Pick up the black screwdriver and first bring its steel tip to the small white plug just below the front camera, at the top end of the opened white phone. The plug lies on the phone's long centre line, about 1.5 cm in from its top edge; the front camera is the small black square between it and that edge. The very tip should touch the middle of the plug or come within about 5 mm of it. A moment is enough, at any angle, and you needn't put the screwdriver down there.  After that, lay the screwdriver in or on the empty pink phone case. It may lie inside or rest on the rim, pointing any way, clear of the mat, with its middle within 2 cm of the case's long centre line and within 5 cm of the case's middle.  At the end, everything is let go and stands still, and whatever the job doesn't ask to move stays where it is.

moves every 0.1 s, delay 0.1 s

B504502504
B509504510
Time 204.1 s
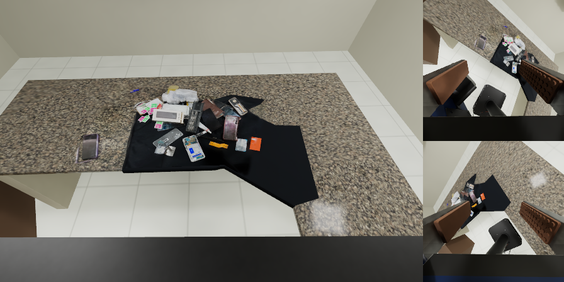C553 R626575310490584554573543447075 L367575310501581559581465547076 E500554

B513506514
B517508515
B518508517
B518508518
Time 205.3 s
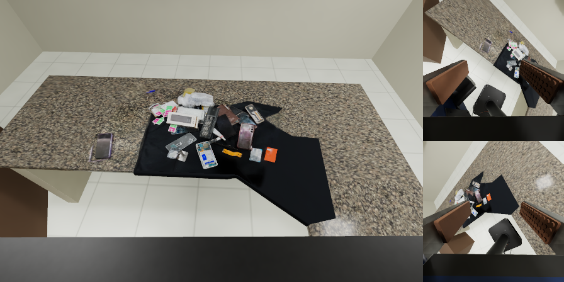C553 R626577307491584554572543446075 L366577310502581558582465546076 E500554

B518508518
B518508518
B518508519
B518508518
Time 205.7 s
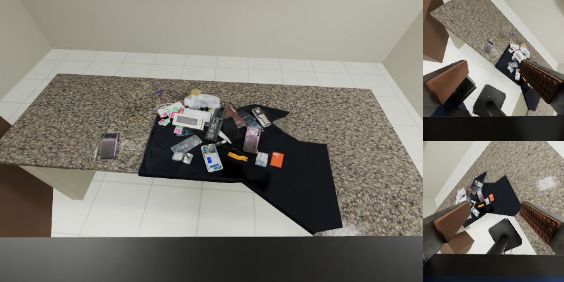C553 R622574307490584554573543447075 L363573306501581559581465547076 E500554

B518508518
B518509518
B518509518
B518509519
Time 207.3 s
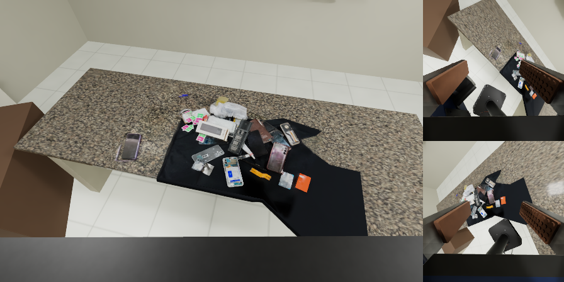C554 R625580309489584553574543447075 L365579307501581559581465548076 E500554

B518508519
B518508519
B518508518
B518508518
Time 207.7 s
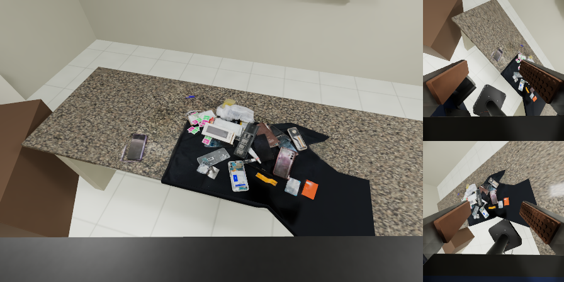C554 R626575309490584554573543447075 L366575309501581559581465547076 E500554

B519508518
B519508518
B519508518
B518508518
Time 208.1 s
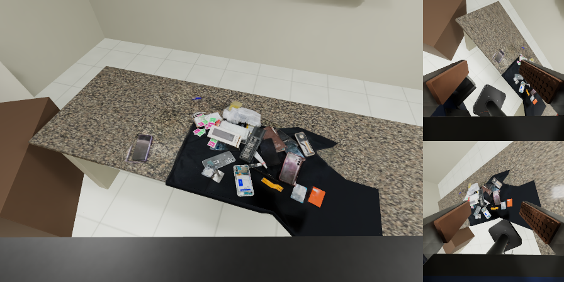C554 R630579310490584554573543447075 L370579310501581559581465547076 E500554

B518508518
B518508518
B518508518
B518508518
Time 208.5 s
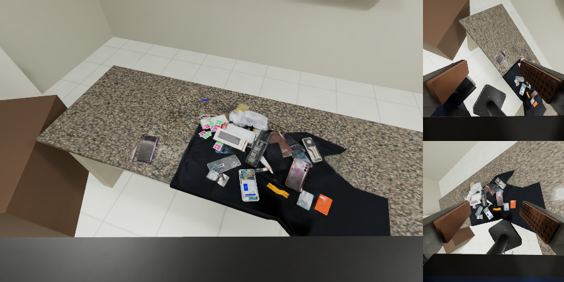C554 R624576313490584554573543447075 L364575313501581559581465547076 E500554

B518508518
B518508518
B518508518
B518508518
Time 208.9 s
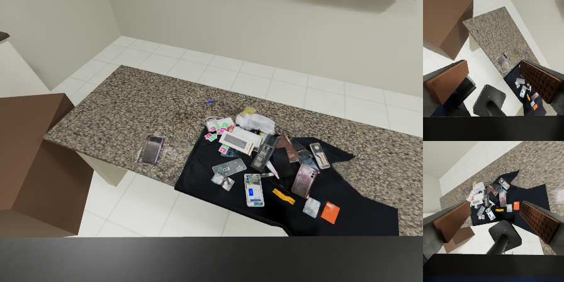C554 R627577308490584554573543446075 L367576311502581559582465546076 E500554

B519508518
B519507518
B519507518
B518507518
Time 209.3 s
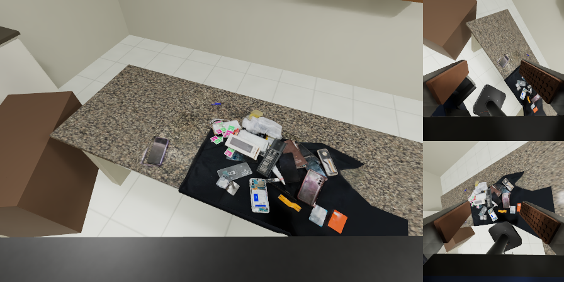C554 R625579306490584554573543447075 L366578307501581559581465547076 E500554

B518508519
B518508519
B514506513
B509504508
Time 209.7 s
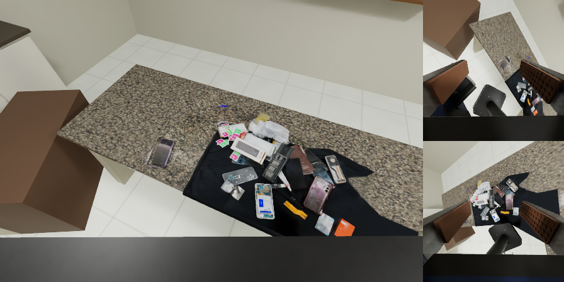C554 R631575311490584553574543447075 L372575309501581559581465548076 E500554

B505502504
hold
hold
hold
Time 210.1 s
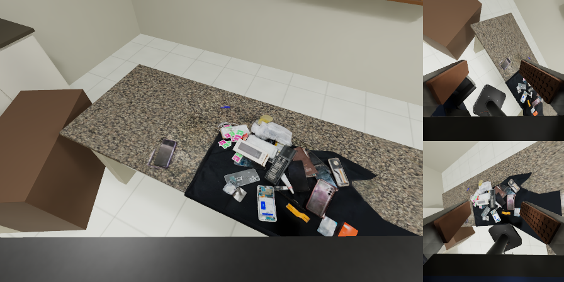C554 R626579307490584554573543447075 L366578308501581559581465547076 E500554

R500500502499503501472
R500499504499505501472
R501500507497511502481
R500501512496516503500
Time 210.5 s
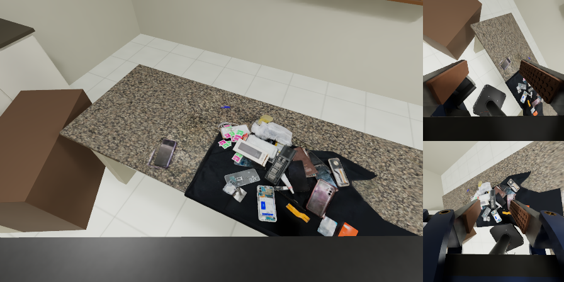C554 R626578308492584553568544441047 L366578308501581558581465547076 E500554

R501505516494520502500
R500508520494523503500
R498515524494524502500
R496519529494524502500
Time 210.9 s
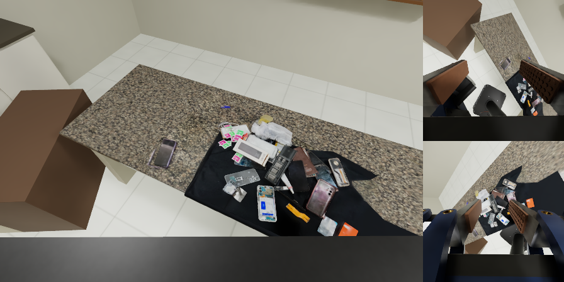C554 R624580317503587549542543420046 L366578308501581558581465547076 E500554

R493526530494521501500
R491532531495519501500
R489541529495518501500
R486547529495516501500
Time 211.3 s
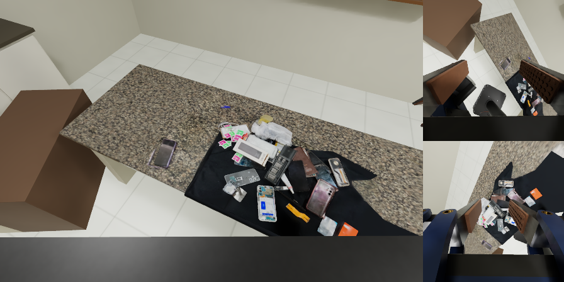C554 R620591332514590541509540409046 L366578308501581558581465547076 E500554

R484553526495514502500
R482558523495513503500
R481563517495512503500
R481567513495511504500
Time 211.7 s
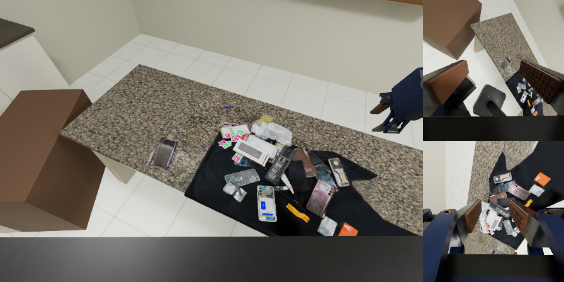C554 R613614344518593532485535407046 L366578308501581558581465547076 E500554

R481569506494511504500
R479569501494510505500
R479570496494509505500
R480570491494510505500
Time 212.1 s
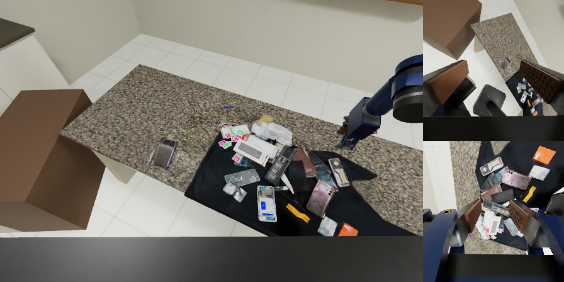C554 R604643348515596522466526410046 L366578308501581559581465547076 E500554

R479570486494510506500
R480569482494510506500
R480568479494510506500
R480567476493511506500
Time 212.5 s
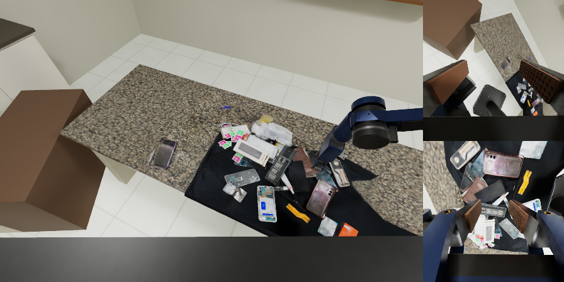C554 R596672343509599513450515415046 L366578308501581559581465547076 E500554

R483562476493511505500
R485558477494511505500
R488551481495508504500
R491544485496505503500
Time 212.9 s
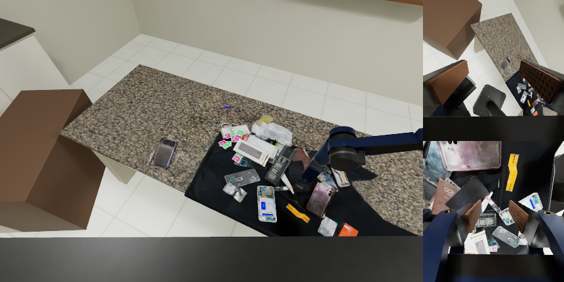C554 R589698334502600503435504424046 L366578308501581559581465547076 E500554

R494534490498503502500
R498525494
R499515497
R499508498
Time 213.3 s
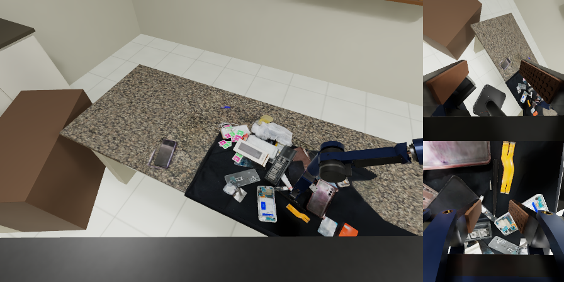C554 R587712331500600500433500426046 L366578308501581559581465547076 E500554

R499503500
R500501500
hold
hold
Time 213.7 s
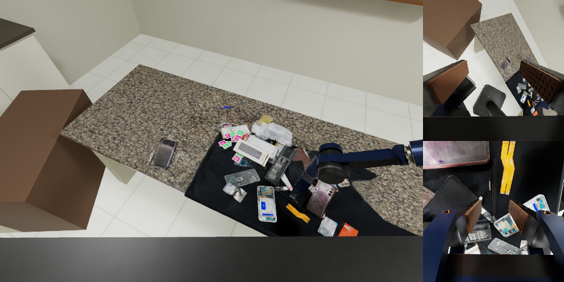C554 R587713331500600500433500426046 L366578308501581559581465547076 E500554

hold
R499504501500501500482
R498508502500501500482
R497514502500500500488
R498519503
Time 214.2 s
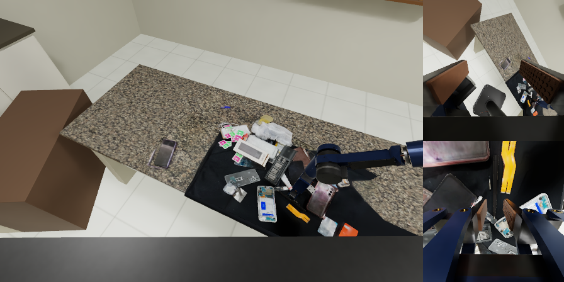C554 R586716331500600500432500427027 L366578308501581559581465547076 E500554

R498520501
R498520500500501500500
R499518500
R499516499
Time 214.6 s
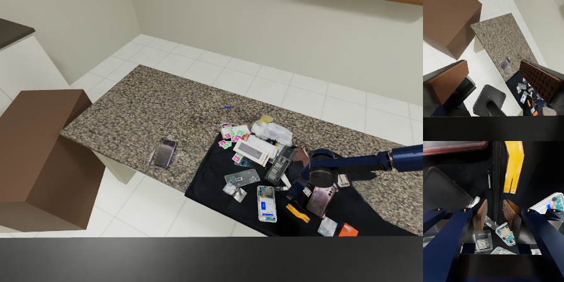C554 R586724332500600501431500428027 L366578308501581559581465547076 E500554

R499512499
R500509499
R500506500
R500503500
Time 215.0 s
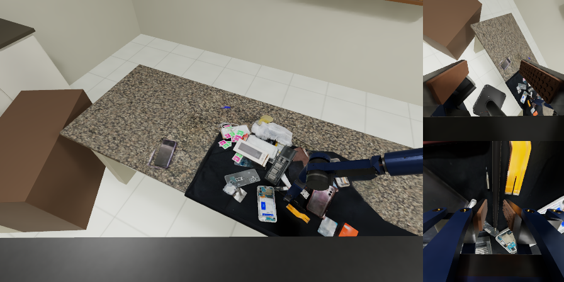C554 R586729332500600500431500428027 L366578308501581559581465547076 E500554

R500501499500500500473
R500500500500500500473
R500500500500500500485
R500500500500500500491
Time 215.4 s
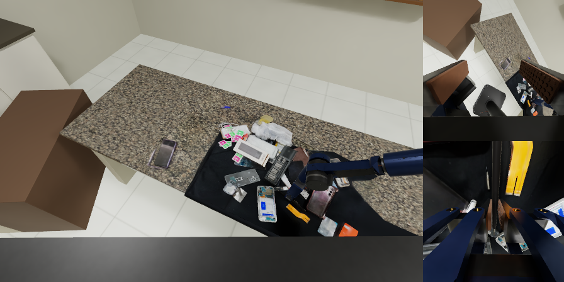C554 R586729332500600500431500428010 L366578308501581559581465547076 E500554

R500500500500500500491
R500500500500500500491
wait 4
R500497500
R500493500
R500486501497495497491
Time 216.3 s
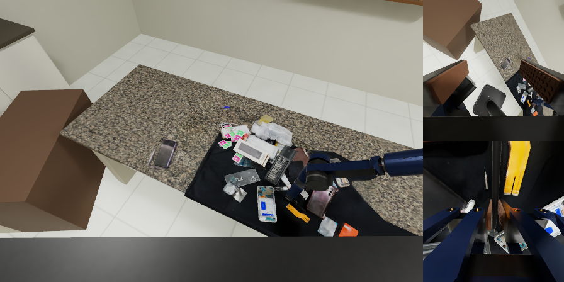C554 R585728332500600500431500427010 L366578308501581559581465547076 E500554

R501479503495491493491
R497477504495489492491
R493477503494487491491
R487486504494488491491
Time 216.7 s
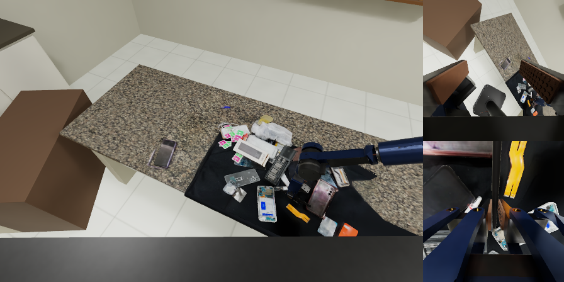C554 R586720332512599493443501418010 L366578308501581559581465547076 E500554

R484495504494489492491
R484504502496493496491
R486511503498497498491
R491511502
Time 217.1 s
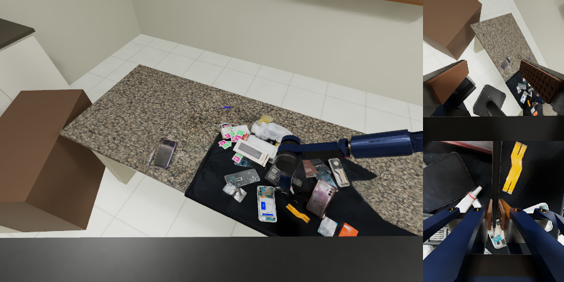C554 R581719334522597489454500411010 L366578308501581559581465547076 E500554

R493509501
R496505501
R499503500
hold
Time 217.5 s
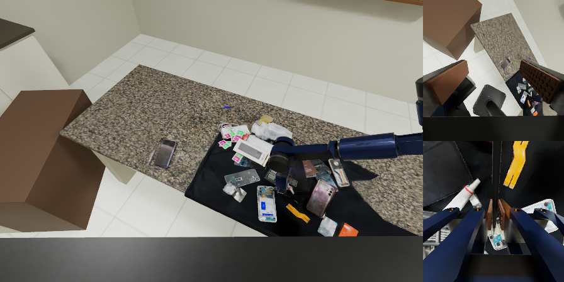C554 R579722335523597488455500411009 L366578308501581559581465547076 E500554

hold
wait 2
R497501500
R495502500
R495503499
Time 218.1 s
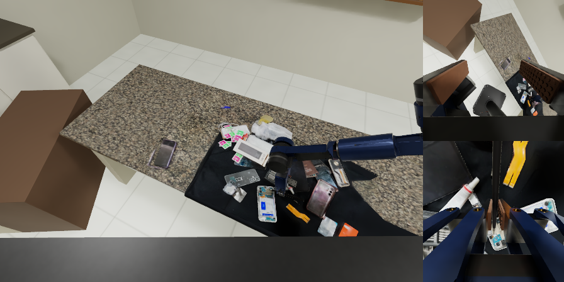C554 R578722335523597488455500411009 L366578308501581559581465547076 E500554

R496503500
R497503500
R498503500
R499502501
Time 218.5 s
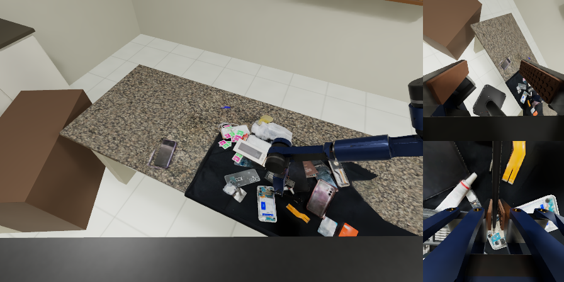C554 R576723335523597488455500411009 L366578308501581559581465547076 E500554

R499501500
hold
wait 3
R500496500
R501492500
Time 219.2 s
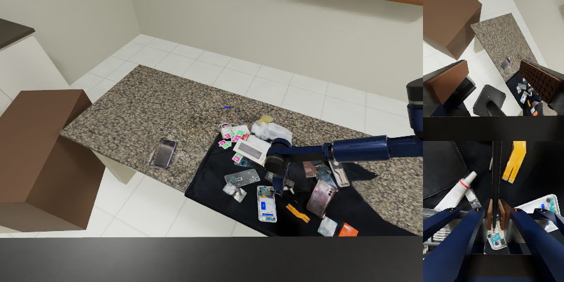C554 R576724334523597488455500411009 L366578308501581559581465547076 E500554

R507486500500498501491
R512480500501496501491
R522480499501488501491
R529482498500481502491
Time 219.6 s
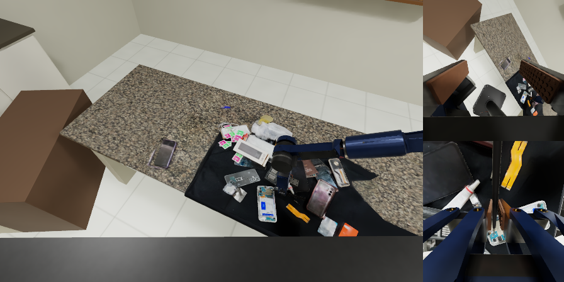C554 R579717334522597490461499408009 L366578308501581559581465547076 E500554

R535485497499476503491
R538489497499473504491
R539492496500472504491
R539494496500470504491
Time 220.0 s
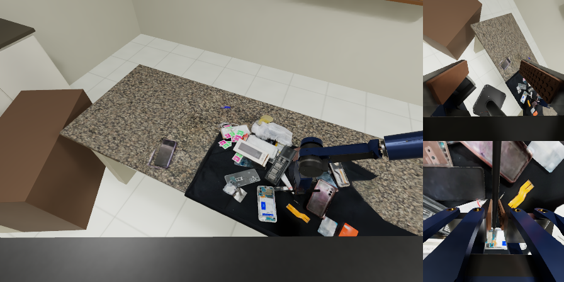C554 R593711333519598498500498400009 L366578308501581559581465547076 E500554

R540498495500470504491
R540500496500472503491
R540503495499475503491
R539506495499478503491
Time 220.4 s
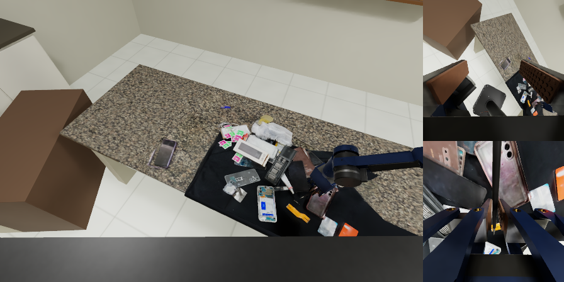C554 R609710331512599505546499411009 L366578308501581559581465547076 E500554

R532511496500486501491
R525516496500492500491
R514517497500496500491
R506515498
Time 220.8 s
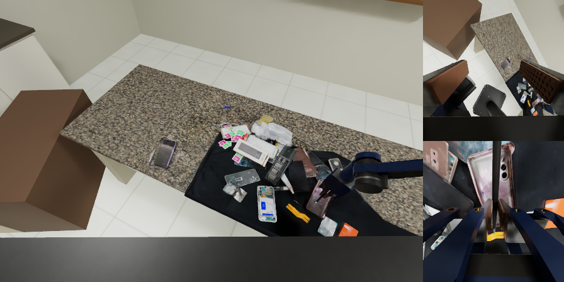C554 R621716330508599507563500422009 L366578308501581559581465547076 E500554

R501510499
R500505499
R500502500
hold
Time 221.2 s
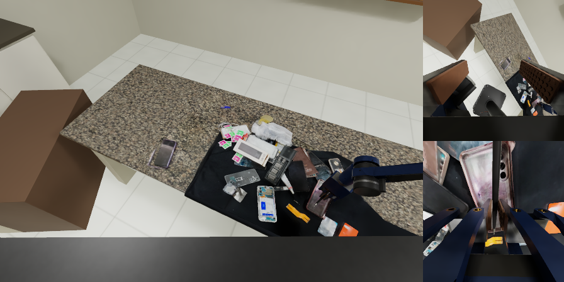C554 R622719329508599507563500423009 L366578308501581559581465547076 E500554

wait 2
R498504499
R497507498
R497510499
R498513499
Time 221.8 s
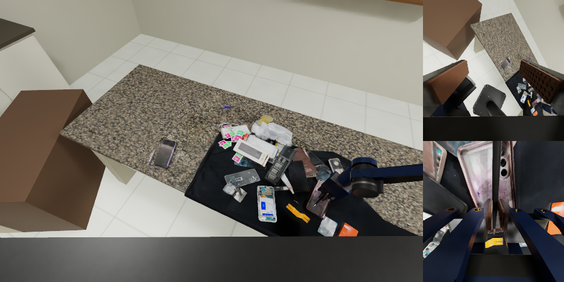C554 R621721329508599507563500423009 L366578308501581559581465547076 E500554

R499512499
R499510499
R500506500
R500503500
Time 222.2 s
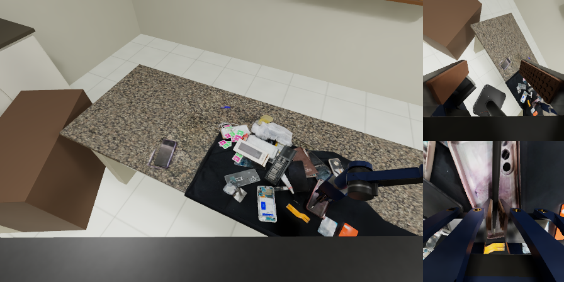C554 R621726329508599507563500422009 L366578308501581559581465547076 E500554

hold
hold
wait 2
R500500500500500500514
R500500500500500500510
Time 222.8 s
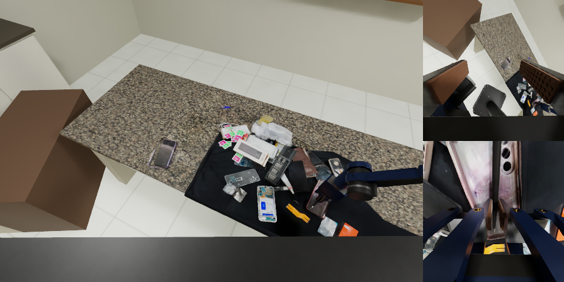C554 R621726329508599507563500422010 L366578308501581559581465547076 E500554

R500500500500500500508
hold
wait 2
R500494500
R500488500
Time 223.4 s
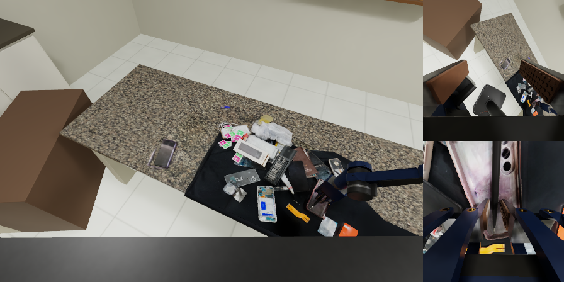C554 R620726329508599507563500422018 L366578308501581559581465547076 E500554

R501478500500500500507
R501469501500500500507
R500464502500500500526
R501461502500500500523
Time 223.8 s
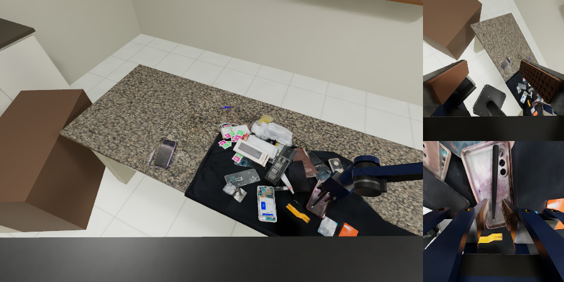C554 R620716328508599506563500423027 L366578308501581559581465547076 E500554

R501464502501500500535
R501468502501500500523
R501479501500500500523
R502488501500500500512
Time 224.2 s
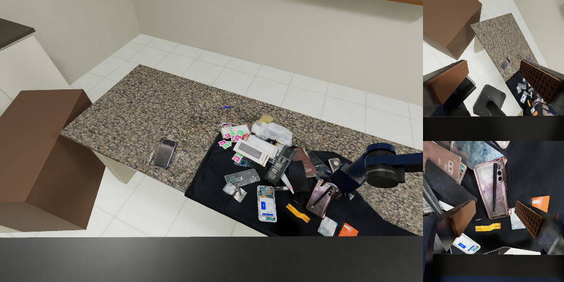C554 R620701329508599507563500422065 L366578308501581559581465547076 E500554

R501495501500500500507
hold
hold
hold
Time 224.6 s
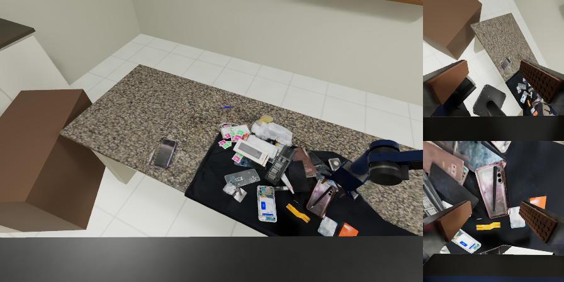C554 R620699329508599507563500422073 L366578308501581559581465547076 E500554

hold
hold
hold
hold
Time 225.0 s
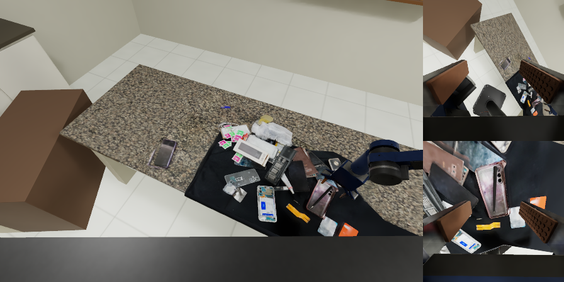C554 R620699329508599507563500422073 L366578308501581559581465547076 E500554

hold
hold
hold
hold
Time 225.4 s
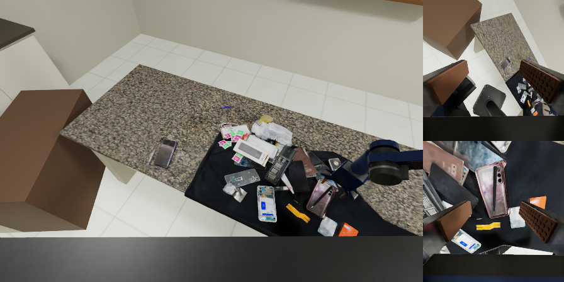C554 R620699329508599507563500422073 L366578308501581559581465547076 E500554

hold
hold
hold
hold
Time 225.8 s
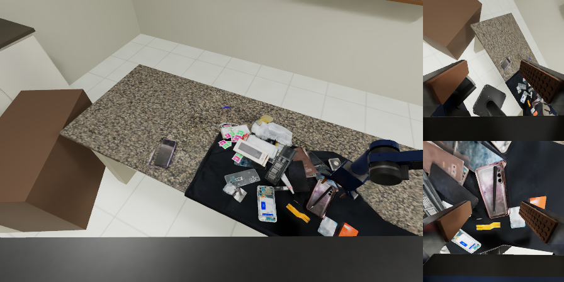C554 R620699329508599507563500422073 L366578308501581559581465547076 E500554

done
